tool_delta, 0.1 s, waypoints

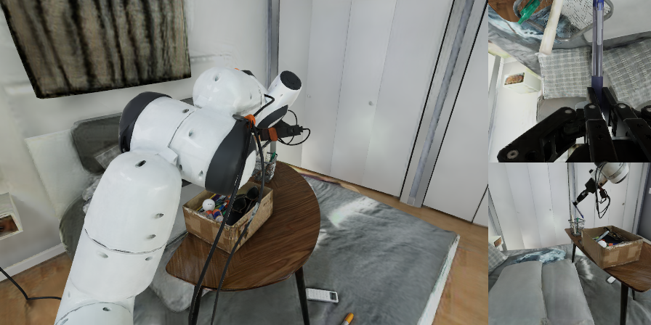R 35 362 974, -26 70 67, -93 0 -35, 11. Camera 590, -2 45 89, 100 5 0

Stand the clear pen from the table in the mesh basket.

R476483509498481499490
